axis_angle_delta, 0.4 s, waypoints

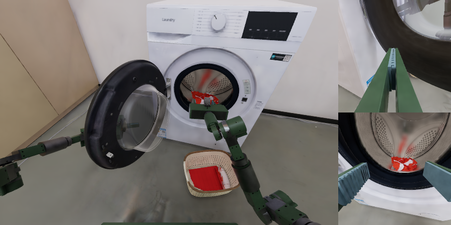R 705 -174 464, 96 -8 -28, -8 -100 0, 85. L 690 190 314, 12 -99 0, -99 -12 0, 0. Base. Camera 139 -2 893, 75 1 -66, 0 -100 0

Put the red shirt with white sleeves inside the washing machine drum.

right position: -10.4 -0.4 -2.5; rotation: 0.01 0.98 0.20 16.7; gripper: 6.9
left position: 0.0 0.0 0.0; gripper: 0.0
base: 0.0 0.0 0.0
